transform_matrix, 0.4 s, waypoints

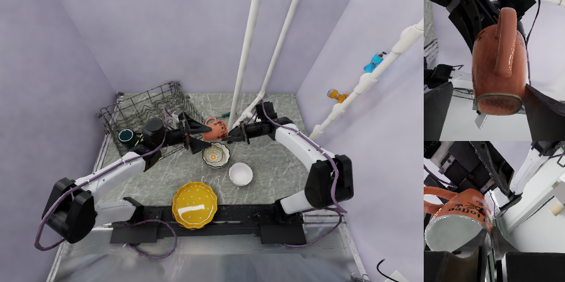R 239 -57 280, -11 97 -22, -77 -23 -60, 6. L 237 7 291, 32 -95 -7, 17 -1 98, 82. Camera -123 6 855, 52 -2 -86, -1 -100 2
right matrix: 0.632 -0.767 -0.115 0.239 -0.099 -0.226 0.969 -0.057 -0.769 -0.601 -0.218 0.280; gripper: 0.006
left matrix: 0.932 0.173 0.319 0.237 0.326 -0.011 -0.945 0.007 -0.160 0.985 -0.067 0.291; gripper: 0.082

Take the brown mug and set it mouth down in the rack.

right matrix: 0.633 -0.765 -0.123 0.238 -0.080 -0.222 0.972 -0.057 -0.770 -0.605 -0.202 0.282; gripper: 0.000
left matrix: 0.931 0.133 0.340 0.248 0.342 0.005 -0.940 -0.008 -0.127 0.991 -0.041 0.305; gripper: 0.081
